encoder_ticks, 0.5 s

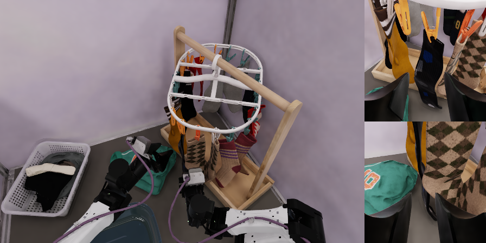R joints 54 58 24 39 68 -5, 281 -196 228, 97 -25 0, -25 -97 0, 32. L joints -48 100 78 28 12 -6, 354 -131 333, 50 -86 10, -86 -50 9, 51. Camera -121 -16 1013, 62 -24 -74, -38 -93 -1
2664,2712,2319,2491,2826,1996,32,1504,3191,2941,2367,2188,1979,51

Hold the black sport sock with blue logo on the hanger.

2664,2712,2318,2491,2826,1996,31,1500,3246,3025,2397,2218,2008,50
